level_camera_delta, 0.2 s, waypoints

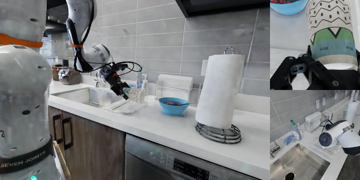R -24 199 726, 71 65 -29, -39 1 -92, 67. Camera 460, 1 21 98, 100 -3 0

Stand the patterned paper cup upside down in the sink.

R473499526500502504499
